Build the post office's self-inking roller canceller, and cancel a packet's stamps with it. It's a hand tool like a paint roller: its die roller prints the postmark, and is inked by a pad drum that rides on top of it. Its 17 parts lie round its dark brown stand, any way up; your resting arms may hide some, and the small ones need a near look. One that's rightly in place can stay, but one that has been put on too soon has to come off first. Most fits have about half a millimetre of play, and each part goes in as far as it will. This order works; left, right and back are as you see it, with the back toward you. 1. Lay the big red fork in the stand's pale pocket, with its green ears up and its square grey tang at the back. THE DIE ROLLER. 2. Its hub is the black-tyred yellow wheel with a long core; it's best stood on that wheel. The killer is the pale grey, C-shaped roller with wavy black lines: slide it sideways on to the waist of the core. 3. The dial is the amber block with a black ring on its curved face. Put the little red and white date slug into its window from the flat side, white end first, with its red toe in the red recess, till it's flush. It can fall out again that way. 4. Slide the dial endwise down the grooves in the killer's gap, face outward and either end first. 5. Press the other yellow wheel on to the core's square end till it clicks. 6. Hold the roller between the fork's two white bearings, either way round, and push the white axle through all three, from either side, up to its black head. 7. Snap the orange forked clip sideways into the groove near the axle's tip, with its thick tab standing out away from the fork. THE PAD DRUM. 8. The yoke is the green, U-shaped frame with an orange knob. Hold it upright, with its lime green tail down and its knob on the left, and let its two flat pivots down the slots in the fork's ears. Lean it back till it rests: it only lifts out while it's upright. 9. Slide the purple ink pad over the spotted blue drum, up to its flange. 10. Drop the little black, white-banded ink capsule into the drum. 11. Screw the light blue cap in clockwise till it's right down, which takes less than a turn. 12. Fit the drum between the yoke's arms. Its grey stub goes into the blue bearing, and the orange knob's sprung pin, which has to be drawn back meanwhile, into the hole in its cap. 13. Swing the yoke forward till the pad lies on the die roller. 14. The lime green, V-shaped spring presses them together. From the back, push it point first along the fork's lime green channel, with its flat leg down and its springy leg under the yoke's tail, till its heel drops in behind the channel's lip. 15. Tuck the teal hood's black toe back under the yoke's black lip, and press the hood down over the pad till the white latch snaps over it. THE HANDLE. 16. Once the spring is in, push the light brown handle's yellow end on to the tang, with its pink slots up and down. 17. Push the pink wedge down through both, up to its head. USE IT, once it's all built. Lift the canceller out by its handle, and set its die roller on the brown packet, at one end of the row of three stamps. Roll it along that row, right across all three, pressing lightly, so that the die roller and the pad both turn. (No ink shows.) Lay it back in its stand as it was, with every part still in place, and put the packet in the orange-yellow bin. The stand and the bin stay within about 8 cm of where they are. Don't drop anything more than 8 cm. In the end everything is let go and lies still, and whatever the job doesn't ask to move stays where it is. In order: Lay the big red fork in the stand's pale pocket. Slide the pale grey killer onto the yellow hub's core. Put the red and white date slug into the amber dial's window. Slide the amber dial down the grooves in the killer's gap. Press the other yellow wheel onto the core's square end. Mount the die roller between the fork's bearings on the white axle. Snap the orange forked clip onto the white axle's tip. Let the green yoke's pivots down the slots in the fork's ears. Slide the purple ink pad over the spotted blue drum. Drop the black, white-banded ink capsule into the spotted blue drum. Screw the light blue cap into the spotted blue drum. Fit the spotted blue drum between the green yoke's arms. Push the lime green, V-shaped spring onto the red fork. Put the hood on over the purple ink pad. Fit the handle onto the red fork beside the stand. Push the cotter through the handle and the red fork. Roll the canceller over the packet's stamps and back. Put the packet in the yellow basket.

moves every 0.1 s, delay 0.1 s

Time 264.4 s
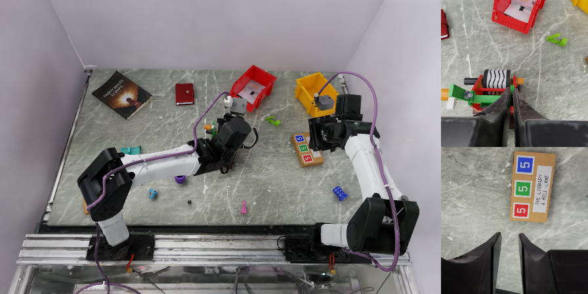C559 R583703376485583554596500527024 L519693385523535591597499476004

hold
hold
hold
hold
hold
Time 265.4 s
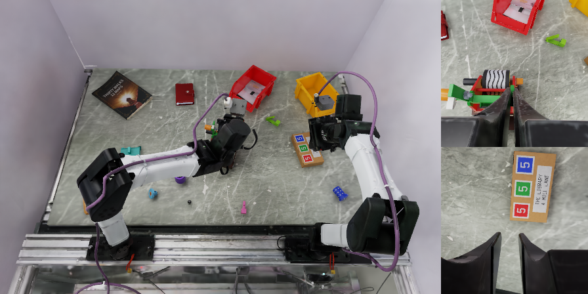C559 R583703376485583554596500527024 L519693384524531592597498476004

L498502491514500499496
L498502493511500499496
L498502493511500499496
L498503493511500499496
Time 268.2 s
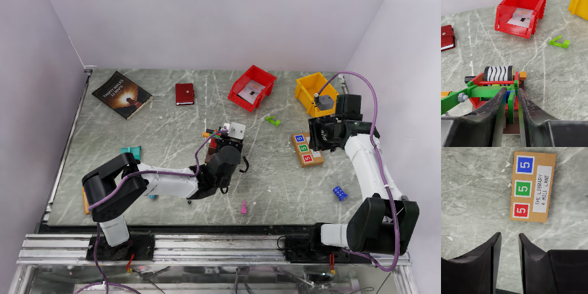C559 R583703376485583554596500527024 L517700380524515596597506475016

L500478502505499492500
L500480502504499493500
L500484502503500494500
L500491501502500497500
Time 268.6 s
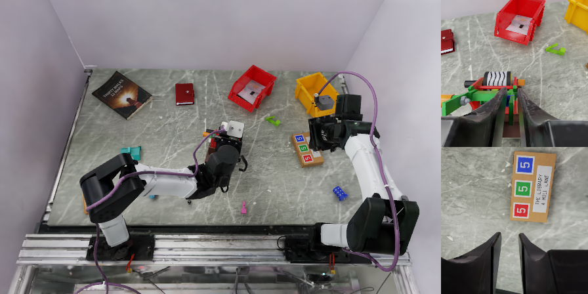C559 R583703376485583554596500527024 L518695380525510596597500475016

hold
L500505501
L499507501
L499507501
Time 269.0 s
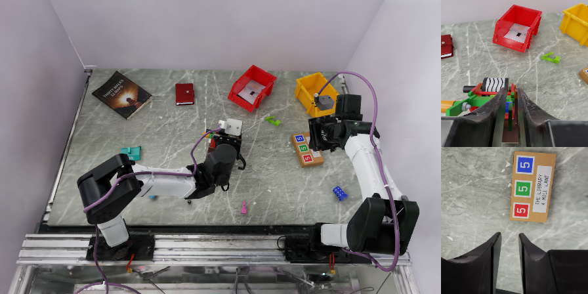C559 R583703376485583554596500527024 L518693380525508596597498475016

L499507501
L499507501
L499507500
L500507500
L500506500
L500506500
L500505500
L501504500
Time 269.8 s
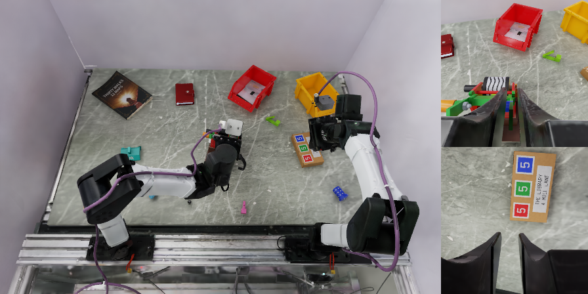C559 R583703376485583554596500527024 L518693380525509596597499475016

L500503500
L500503500
hold
hold
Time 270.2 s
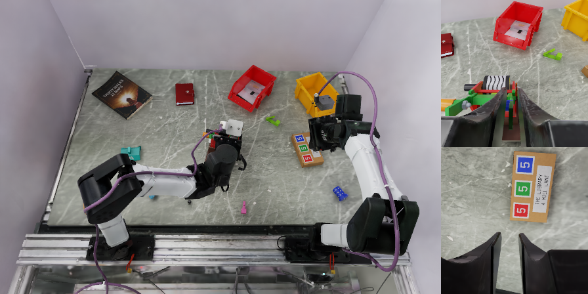C559 R583703376485583554596500527024 L518694380525510596597500475016

hold
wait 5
R505489496498500499540 L498493493
R510477492496501499540 L497488485
R520477482491500499530 L494484480
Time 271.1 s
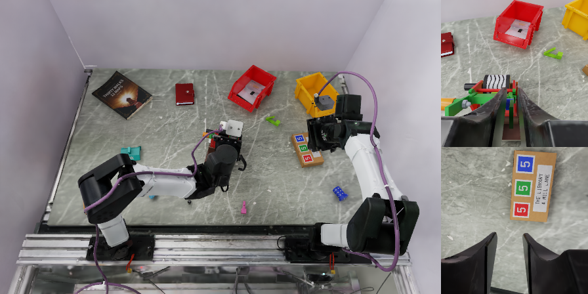C559 R584702375485584553596500526062 L517696380525511596597501475016

R528482474488498500500 L494477476
R527496467484496500500 L493472478501498496500
R523511460481493503500 L488473481500497496500
R519515458483491505500 L484478481499497497500
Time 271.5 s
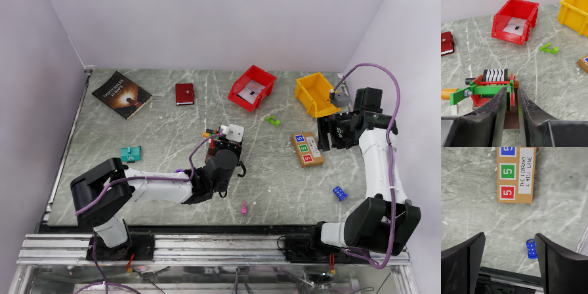C559 R594697369488588546597501523064 L517691373527511596596502472016

R519517458485490507500 L481481481498497498500
R512512469489491506500 L484485485498497498500
R507516468492490508500 L475489488495497499500
R505520466493489511500 L466494490492497500500
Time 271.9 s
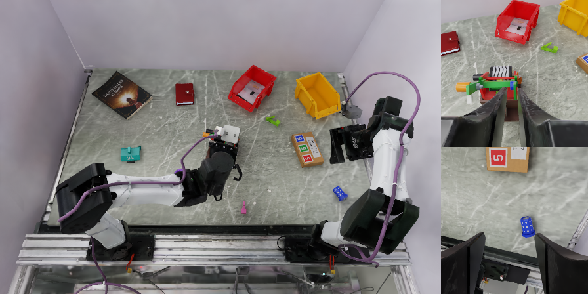C559 R601700359483592536596507527064 L513688370527512595596502473016

R508524459494489514500 L456497489489498501500
R505518467495491511500 L465495492491498499500
R500518471500489511500 L462501496489498500500
R497520472504488512500 L460509497487499502500
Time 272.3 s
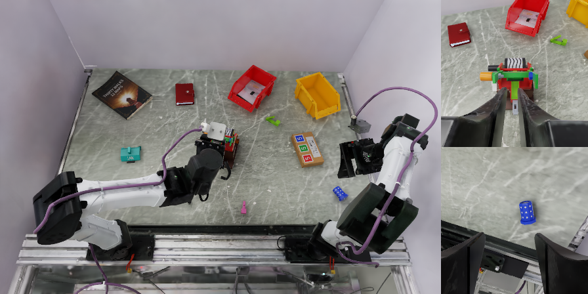C559 R606705350475591532594515530064 L503685367525519595597500474016

R499524467507489514500 L453514498484500504500
R499517473507492512500 L460509497487499502500
R495513481511491509500 L462508496487500501500
R493511487514490507500 L463512496486501502500
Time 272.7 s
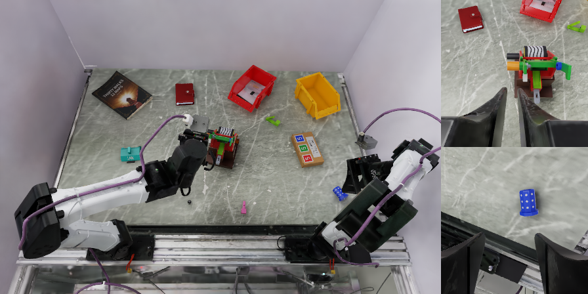C559 R610712341467587536592520535064 L490688369523531592597501476016

R494514486516492507500 L457514497484502503500
R495510489514494505500 L463509497487500501500
R497509495515493502500 L465510495487502501500
R499508499516494499500 L466511495487503502500
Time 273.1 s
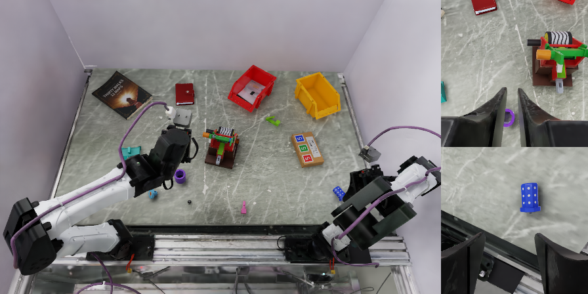C559 R611717336463582543590519540064 L478691370520544588597501477016

R502511499518495498500 L459511497485503503500
R501508500515497498500 L465506498489502502500
R502508503514496497500 L468505497489504502500
R504508507514496496500 L470502498489505502500
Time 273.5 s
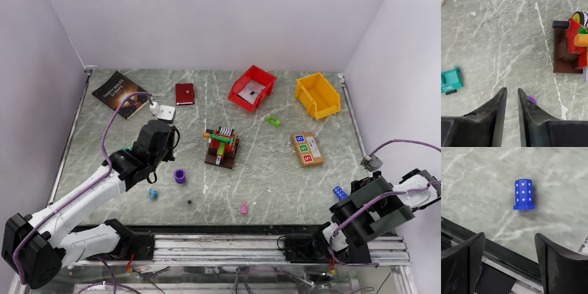C559 R614721335466578552590511543064 L465697370517557581598501479016

R506511507514497496500 L464501500488505502500
R504509506511498497500 L471495501492504501500
R500509507509498499500 L474493503492505501500
R496509509506498501500 L473495504491506501500
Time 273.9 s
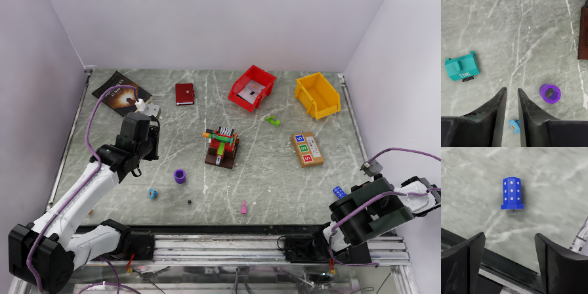C559 R617724336471576558589500546064 L453701371515567573598501479016

R494511509505499503500 L467498506489506501500
R493509508504499504500 L472496505492504501500
R492506506503500505500 L479494504494506501500
R490503505503500506500 L485492503495507501500
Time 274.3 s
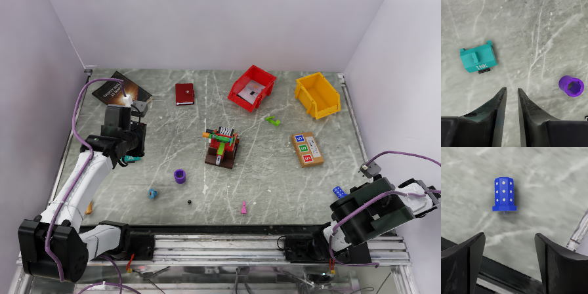C559 R618727337473576560589496546064 L443705372513576563598500480016

R488502504503500506500 L483491506496506501500
R487501503502500507500 L482491506497503501500
R487501503502500507500 L489490505499503500500
R489500503501500506500 L492489504499503500500
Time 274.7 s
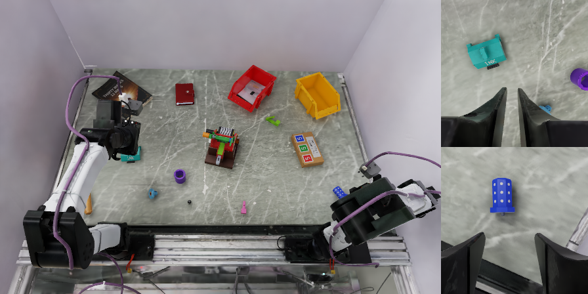C559 R618727337473574561589495546064 L437706372513581557597500477016

R490500502501500506500 L493488505
R492500500500500505500 L492488506500502500500
R495500498499500503500 L492489506
R497500498 L492488506500502500500
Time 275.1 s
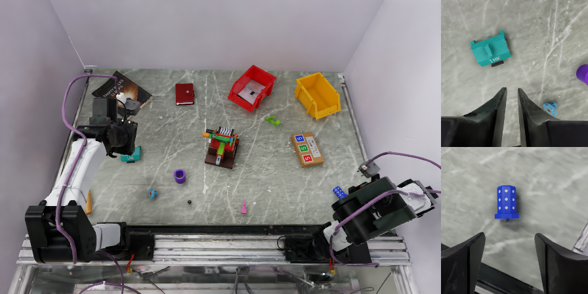C559 R616727338469572562589499546064 L434707373513583555597500476016

L492488506
L494487506
L497487505
L500486505
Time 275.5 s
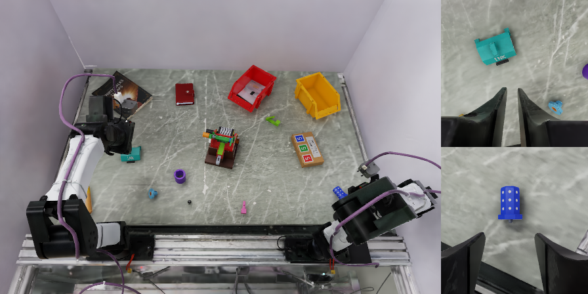C559 R615727338468572562589500546064 L432708373513584553597500475016

L501486505
L500486506
L500486506
L500487505
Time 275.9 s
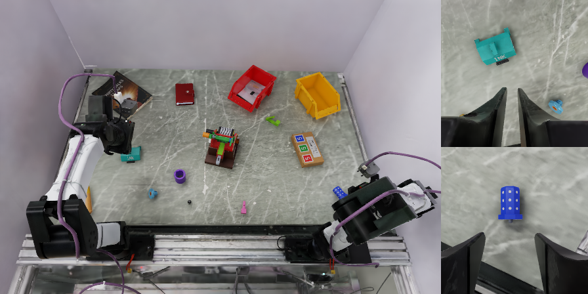C559 R615727338468572562589500546064 L432706374514583554597500475016

L500492503
L501498500
hold
hold
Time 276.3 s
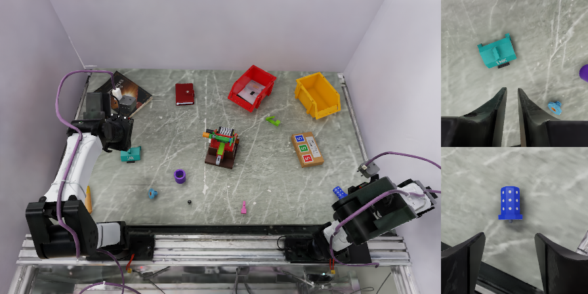C559 R615727338468572561589500546064 L432704374515582555597500474016

hold
hold
R499506502
R498511505
R498512505
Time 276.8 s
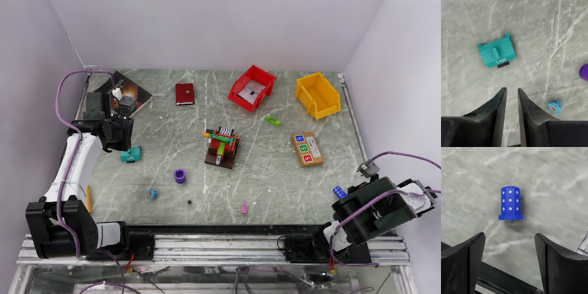C559 R614728338467572561589501547064 L432704374515582555597500474016

R501512506
R504511506
R503511506
R503510505
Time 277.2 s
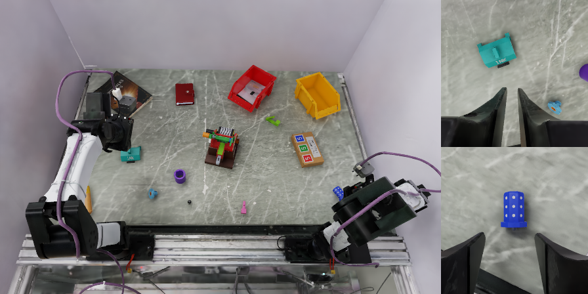C559 R613731340468573561588500547064 L432704374515582555597500474016

R503509505
R504510505
R502511505
R502510504
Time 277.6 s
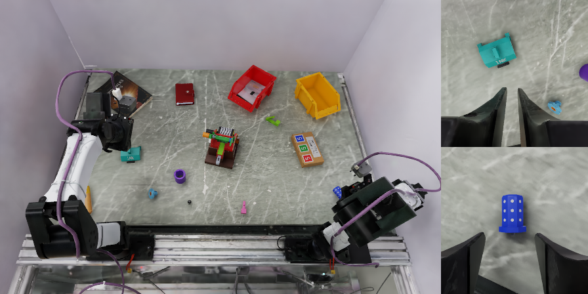C559 R613733341468573561589499547064 L432704374515582555597500474016

R502508503
R503506502
R503505502
R503504501
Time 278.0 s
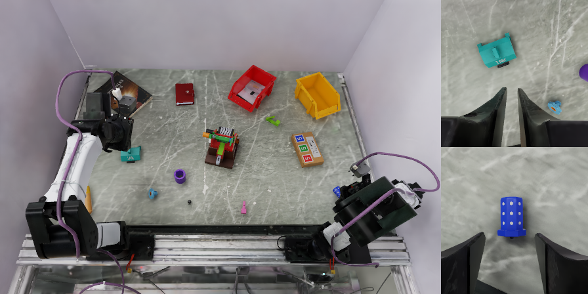C559 R613734341469573561589499546064 L432704374515582555597500474016

R502504501
R502504500
R502502500
hold
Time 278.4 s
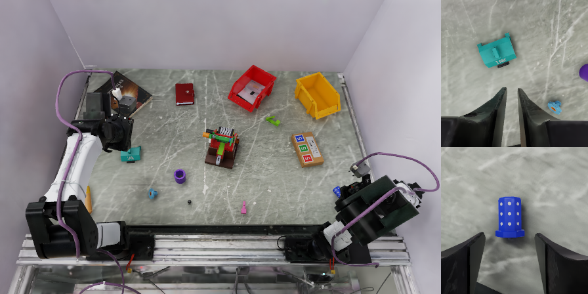C559 R613735342469573561589499546064 L432704374515582555597500474016

hold
hold
R500500500500500501460
R500500500500500501460
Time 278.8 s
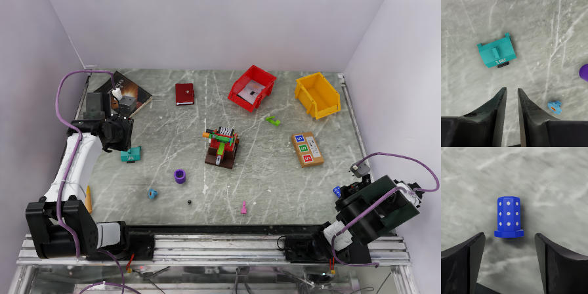C559 R613735342469573561589499546055 L432704374515582555597500474016

R500500500500500500460
R500499500501500500469
R500499500501500500469
R500499500500500500469
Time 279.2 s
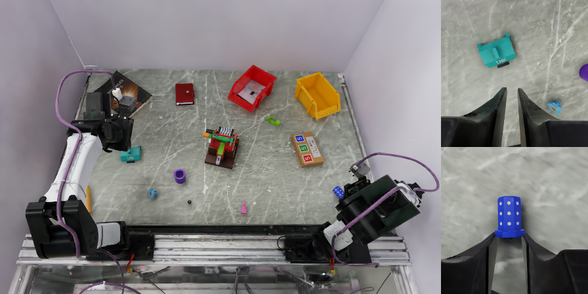C559 R613735342468573561589500546032 L432704374515582555597500474016

hold
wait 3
R500490500 L511502493500500500540
R500480500 L522504486501501500540
R498471504502501500490 L533507478501501500540
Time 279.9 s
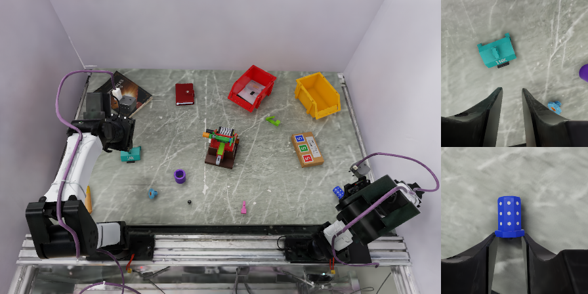C559 R612734341467573561589502546032 L434704374515582555597500474054

R499464509504502499490 L540511471501501499518
R497464512505502500490 L537513472501499499513
R489464521507504503490 L534516474501497499505
R484464530510506505490 L532518477501496500500
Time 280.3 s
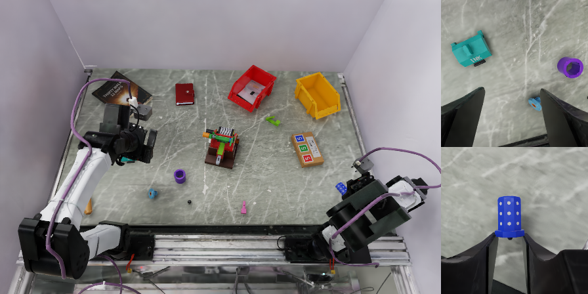C559 R613726343470572562589498545032 L447705366519580557595500468071

R480461538513507506490 L532519477501495500500
R487468532512507505490 L520515485500495500500
R488471535514508505490 L518516487501494500500
R487473537514510506490 L519517488501494500500
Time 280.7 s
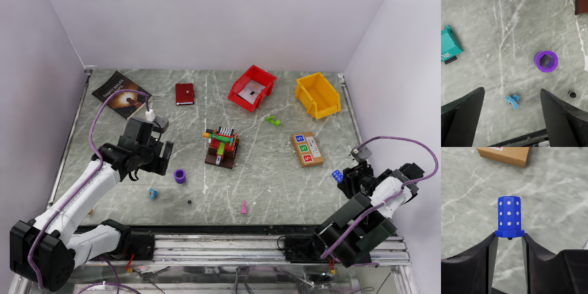C559 R608718350472567569591497540032 L457708360521579557594499467071

R483471543516510506490 L526522484502495500500
R487473537515508505490 L521518486501496500500
R490472539515509505490 L514518492502495500500
R491473541515511505490 L510518497502494501500
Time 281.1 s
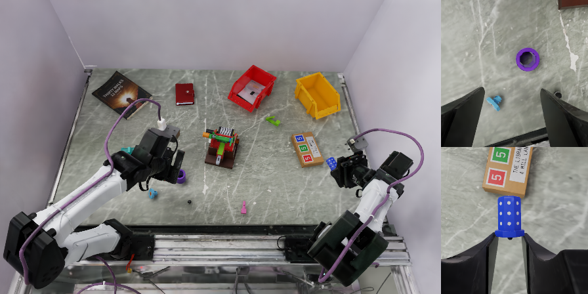C559 R602712360474558577594497534032 L465713356522579558594499466071

R487471546517511504490 L513522496502495501500
R493473539515511502490 L511521495501497502500
R497470541517513502490 L506521498500496502500
R497468544518514502490 L502520501501496502500
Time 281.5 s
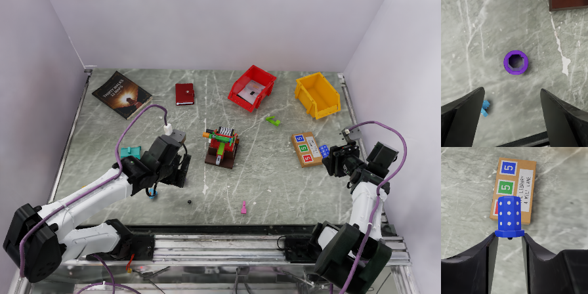C559 R596709369475550583596499529032 L470716355522577559594499467071

R492467548520514502490 L502523502500496502500
R495468541518512501490 L500521500500497503500
R498467543519514502490 L500520501500498502500
R498466544520515502490 L499519502
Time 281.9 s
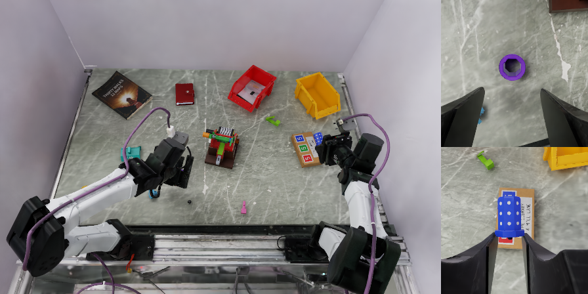C559 R591705379481541589598499522032 L472720356521577560595498468071

R492465548521515503490 L498521503
R495467539520513502490 L497520501499498503500
R499465536520513502490 L496520502499498503500
R502463533520513502490 L496519503500498503500
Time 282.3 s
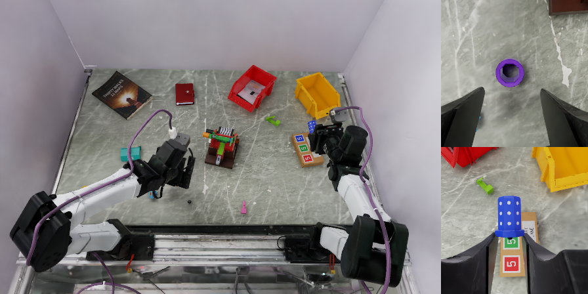C559 R586703389486533593599499515032 L473723357522577560595498468071

R499465532519511502490 L495520502500498503500
R498466529518510502490 L494519501499499503500
R501464524517509502490 L493516500499499503500
R502462522517508502490 L494513500500499503500
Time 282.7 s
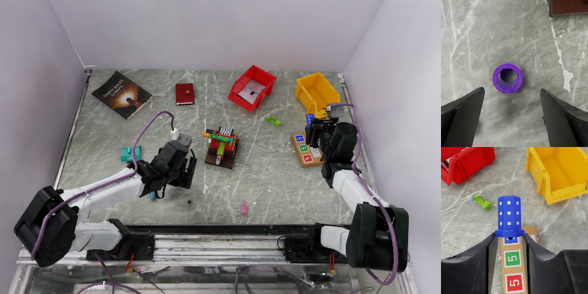C559 R584702395492528596600499509032 L474726358522576561595498468071

R501462520517507502490 L493512498499499503500
R500463520517506502490 L492512497499499504500
R499462520516505502490 L491512496498499504500
R499462520516505502490 L491512496498499504500
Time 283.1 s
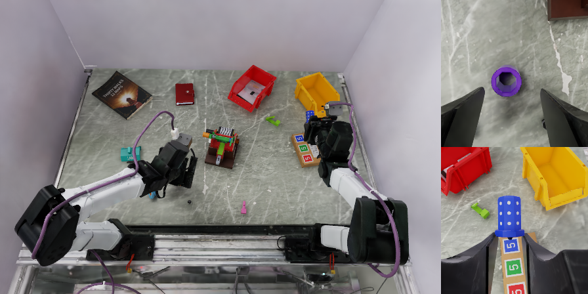C559 R584701397495524597600499505032 L474726359522576561595497468071

R499461520516505502490 L491511496498499504500
R499461518516505501490 L493506498499499503500
R500461516515504501490 L496502500
R501461514515504501490 L498500501
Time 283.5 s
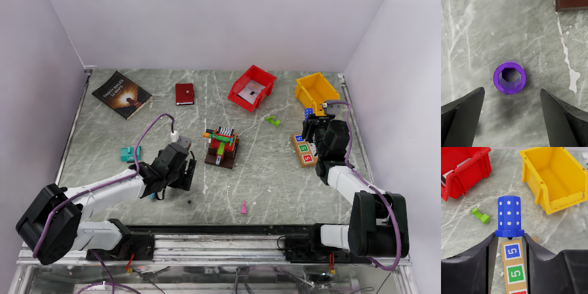C559 R583701399497523597600499504032 L473729358520577560595499469071

R502463513514503501490
R501464512513503502490
R501465512513502502490
R500468510512502501490
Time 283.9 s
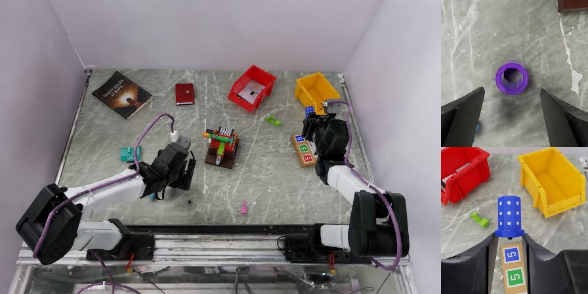C559 R584698400498519598600499502032 L472729358519577560595500469071

R500475507510501501490
R500485504506501500490
R500493502503501500490
R500497501
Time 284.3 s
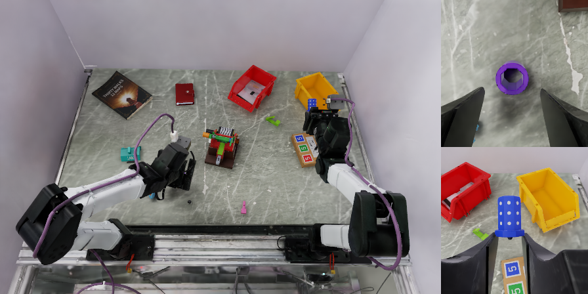C559 R584692402500511599600500500032 L472729358519577560595500469071

hold
R500502499
R500503499
R500502499
R500502499
R500502499
R500502499
R500502499
R500502499
R500502499 L501506503
R500502500 L501511505
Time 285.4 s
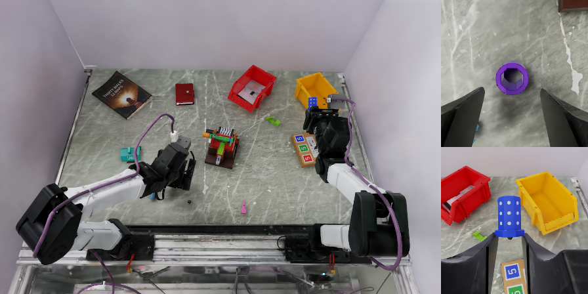C559 R584691403500510599600500500032 L472729358519578560595500469071

L502511506
L502511506
L504508507502500498500
L505507508503500497500
